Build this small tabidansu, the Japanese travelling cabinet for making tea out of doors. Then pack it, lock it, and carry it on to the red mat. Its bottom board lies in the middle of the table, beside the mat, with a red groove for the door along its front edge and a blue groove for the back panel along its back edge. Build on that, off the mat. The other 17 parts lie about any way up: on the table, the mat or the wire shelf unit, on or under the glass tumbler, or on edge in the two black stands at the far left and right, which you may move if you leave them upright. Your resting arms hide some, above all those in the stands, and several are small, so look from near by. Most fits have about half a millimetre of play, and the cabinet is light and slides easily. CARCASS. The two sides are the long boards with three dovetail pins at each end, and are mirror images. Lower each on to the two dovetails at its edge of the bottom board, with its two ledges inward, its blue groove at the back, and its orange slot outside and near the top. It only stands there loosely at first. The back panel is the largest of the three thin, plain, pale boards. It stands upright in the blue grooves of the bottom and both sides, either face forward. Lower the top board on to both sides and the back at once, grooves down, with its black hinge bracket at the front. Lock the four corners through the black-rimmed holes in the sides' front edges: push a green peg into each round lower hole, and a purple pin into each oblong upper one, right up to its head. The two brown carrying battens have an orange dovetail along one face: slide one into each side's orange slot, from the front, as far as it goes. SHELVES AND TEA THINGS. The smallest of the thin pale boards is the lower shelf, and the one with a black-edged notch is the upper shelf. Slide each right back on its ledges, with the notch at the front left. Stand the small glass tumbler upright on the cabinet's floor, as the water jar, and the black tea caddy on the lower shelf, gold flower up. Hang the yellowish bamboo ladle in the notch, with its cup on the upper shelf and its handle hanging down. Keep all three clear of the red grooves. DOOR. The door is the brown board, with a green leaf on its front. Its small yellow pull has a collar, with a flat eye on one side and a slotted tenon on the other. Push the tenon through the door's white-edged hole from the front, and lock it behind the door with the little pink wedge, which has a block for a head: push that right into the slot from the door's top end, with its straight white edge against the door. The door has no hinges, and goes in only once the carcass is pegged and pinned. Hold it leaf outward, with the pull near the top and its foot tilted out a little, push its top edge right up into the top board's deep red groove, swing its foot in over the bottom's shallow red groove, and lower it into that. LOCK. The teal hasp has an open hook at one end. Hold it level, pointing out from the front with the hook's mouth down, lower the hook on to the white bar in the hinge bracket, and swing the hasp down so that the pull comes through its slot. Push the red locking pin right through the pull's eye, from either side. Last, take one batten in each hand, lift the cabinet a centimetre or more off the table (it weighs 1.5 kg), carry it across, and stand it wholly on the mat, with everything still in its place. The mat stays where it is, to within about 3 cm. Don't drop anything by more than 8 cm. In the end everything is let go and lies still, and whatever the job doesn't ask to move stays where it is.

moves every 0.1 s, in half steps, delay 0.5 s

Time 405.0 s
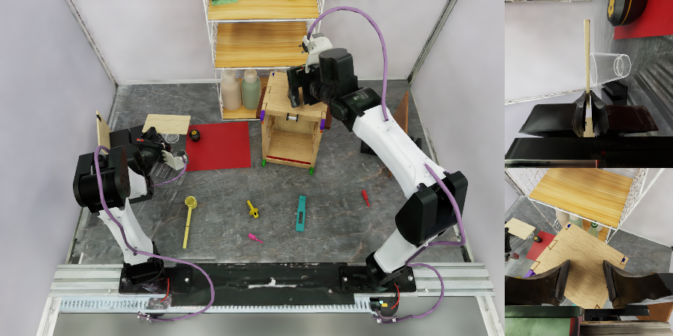C560 R528666411466546582592500538070 L416716413528517594495598483006

R501524493490498496500 L499496499
R501526493490500496500 L499496499
R501526493490498496500 L499496499
R501524493490498496500 L499496499
R501524493490498496500 L500496500
R501526493490500496500 L500496500
R501526493490498496500 L499496501
R501526493490500496500
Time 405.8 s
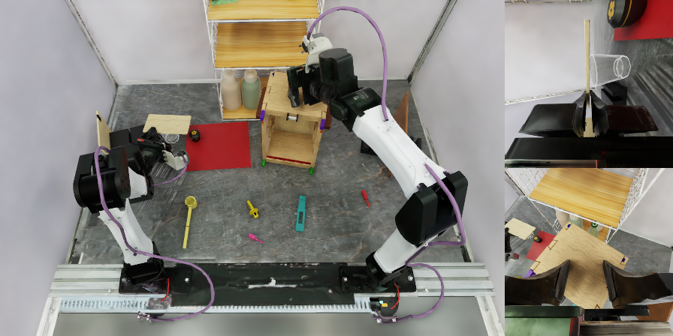C560 R528666411466546582592500538070 L416716413529517594496598483006

R501526493490498496500
R501526493490500496500
R501524493490500496500 L500496500
R501524493490498496500 L500492500
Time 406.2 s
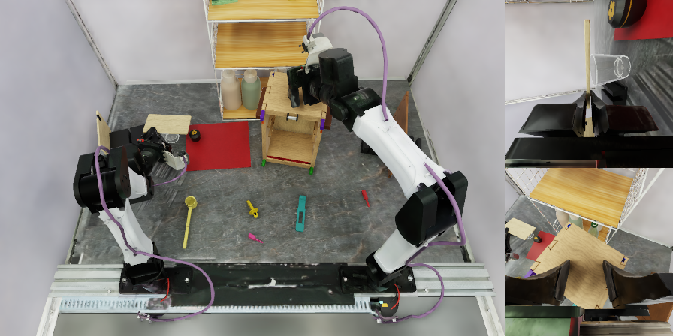C560 R528666411466546582592500538070 L416716413529517594496599484006

R501526493490500496500 L503480494
R501526493490498496500 L505468488
R501526493490498496500 L510460471497502503494
R501524493490498496500 L513462455493502505494
R501526493490498496500 L524472441490504508494
R501526493490500496500 L532482432489506509494
R501526493490500496500 L531504445488506508494
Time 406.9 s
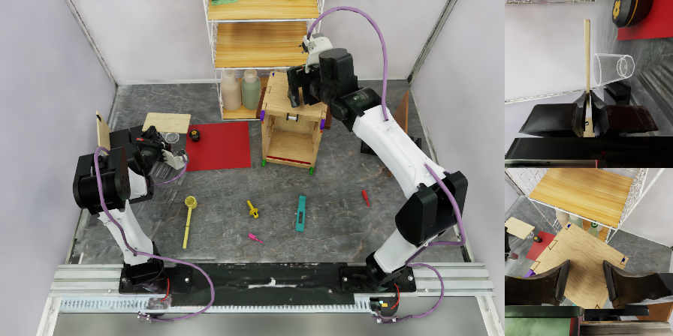C560 R528666411466546582592500538070 L416712413529514595495599487006

R501524493490500496500 L544514448486506509494
R501524493490498496500 L554518449486506512494
R501526493490498496500 L553520454488506511494
R501526493490498496500 L557514458489504512494
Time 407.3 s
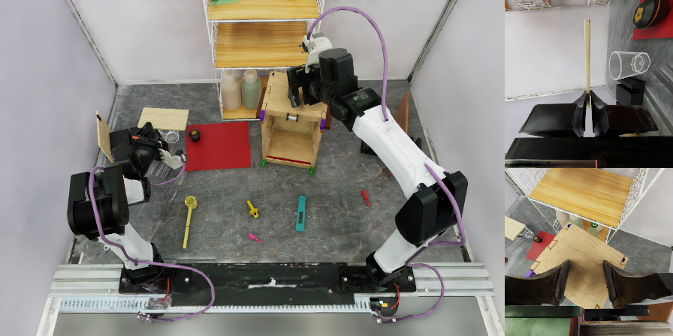C560 R528666411466546582592500538070 L418700405529511595492599491006

R501526493490498496500 L558518463489500512494
R501526493490498496500 L559526465489500512494
R501526493490500496500 L562526464489498512494
R501524493490500496500 L559526467491496513494
